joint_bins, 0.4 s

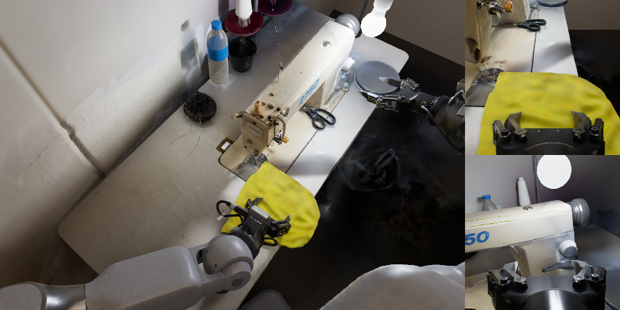R joints -52 -34 -38 92 125 29 -40, 424 -642 173, 94 9 -34, 7 -99 -8, 87. L joints -21 -78 75 -114 -99 21 -38, 333 -264 12, 28 -70 -65, -93 -36 0, 80. Camera 131 13 852, 41 -28 -87, -56 -83 0

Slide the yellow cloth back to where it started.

128 128 128 128 128 128 128 254 126 128 125 128 125 130 128 234
